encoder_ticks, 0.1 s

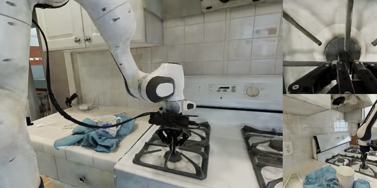R joints -15 12 -1 -138 0 150 -33, 476 -139 6, 0 0 -100, -30 95 0, 4. Camera -29 -453 377, 72 66 -22, 67 -74 -6
1877,2183,2033,478,2043,3757,1674,4

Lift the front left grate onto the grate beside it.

1877,2187,2034,475,2043,3765,1673,4
